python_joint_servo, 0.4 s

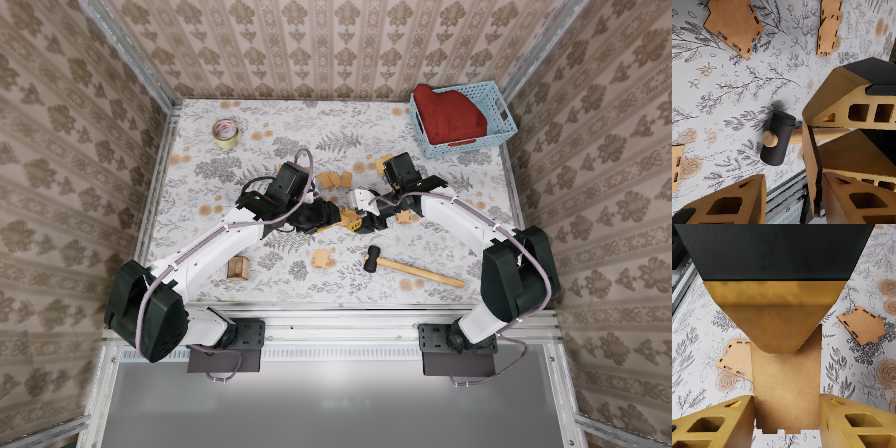R joints 26 105 69 -33 -54 -63, 286 -16 128, -17 82 -55, 98 19 -2, 30. L joints -34 90 62 -30 31 -52, 275 27 146, 10 -68 -73, 15 -71 69, 28. Camera 23 21 850, 33 0 -94, 2 -100 1
right.servo_j([0.461, 1.825, 1.206, -0.579, -0.943, -1.106])
right.gripper.move(0.030)
left.servo_j([-0.586, 1.579, 1.088, -0.522, 0.542, -0.910])
left.gripper.move(0.028)

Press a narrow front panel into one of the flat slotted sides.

right.servo_j([0.460, 1.832, 1.192, -0.587, -0.913, -1.099])
right.gripper.move(0.019)
left.servo_j([-0.578, 1.557, 1.093, -0.528, 0.550, -0.905])
